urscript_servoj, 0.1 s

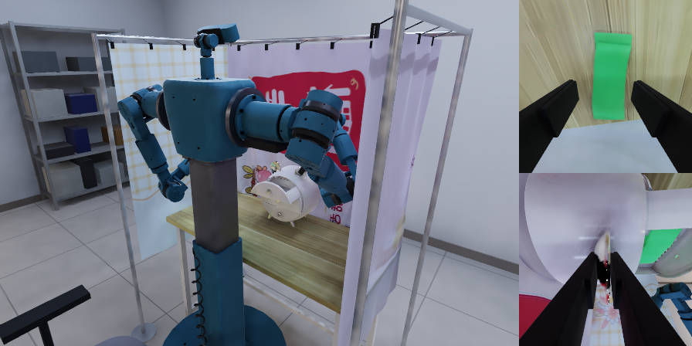R joints 146 -94 49 87 58 -101 -26, 464 -80 270, 0 53 -85, -100 0 0, 12. L joints 73 97 -74 -105 2 122 85, 320 370 67, 2 -1 -100, -98 19 -2, 57. Camera -692 -782 750, 72 60 -34, 64 -77 0
servoj([2.5493, -1.6384, 0.8635, 1.5183, 1.0157, -1.7595, -0.4603]) # right
rq_move(212) # right
servoj([1.2663, 1.6903, -1.2969, -1.8239, 0.0300, 2.1278, 1.4780]) # left
rq_move(53) # left

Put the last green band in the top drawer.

rq_move(227) # right
servoj([1.2752, 1.6893, -1.3062, -1.8235, 0.0371, 2.1330, 1.4872]) # left
